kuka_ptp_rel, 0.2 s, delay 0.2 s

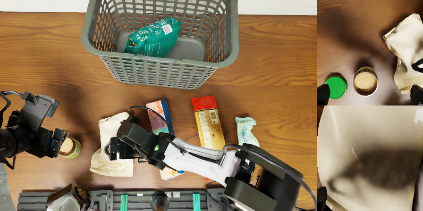R joints 61 102 51 -5 -13 60, 166 128 41, 7 58 -81, 12 -81 -57, 100. L joints 28 59 64 -79 23 50, 194 287 223, 42 -19 -89, -40 -92 1, 82. Camera 61 29 788, 33 -4 -94, -2 -100 3

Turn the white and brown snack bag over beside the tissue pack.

R: PTP_REL {A1 0.02, A2 -1.72, A3 2.66, A4 -4.41, A5 -0.03, A6 0.00}
R: GRIP(100.4)
L: GRIP(82.7)
